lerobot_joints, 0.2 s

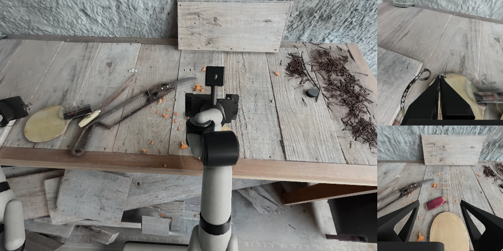R joints -24 9 10 -116 25 78 9, 670 -241 187, 87 0 -50, 0 -100 0, 89. L joints -31 1 29 -86 -14 65 -14, 691 419 88, 74 26 -63, 34 -94 0, 2. Torso joints 629. Base. Camera 334 -206 624, 48 4 -88, 5 -100 -2
{"right_j1.pos": -24.4, "right_j2.pos": 9.2, "right_j3.pos": 10.1, "right_j4.pos": -116.4, "right_j5.pos": 24.8, "right_j6.pos": 78.0, "right_j7.pos": 8.8, "right_grip.pos": 99, "left_j1.pos": -31.4, "left_j2.pos": 0.9, "left_j3.pos": 29.3, "left_j4.pos": -86.4, "left_j5.pos": -14.5, "left_j6.pos": 65.3, "left_j7.pos": -13.7, "left_grip.pos": 2, "t1.pos": 628.7, "forward.pos": 0.0, "left.pos": 0.0, "turn_left.pos": 0.0}

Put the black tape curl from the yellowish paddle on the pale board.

{"right_j1.pos": -24.4, "right_j2.pos": 9.2, "right_j3.pos": 10.1, "right_j4.pos": -116.4, "right_j5.pos": 24.8, "right_j6.pos": 78.0, "right_j7.pos": 8.8, "right_grip.pos": 99, "left_j1.pos": -31.4, "left_j2.pos": 3.6, "left_j3.pos": 30.9, "left_j4.pos": -85.5, "left_j5.pos": -14.2, "left_j6.pos": 64.2, "left_j7.pos": -15.1, "left_grip.pos": 0, "t1.pos": 628.7, "forward.pos": 0.0, "left.pos": 0.0, "turn_left.pos": 0.0}
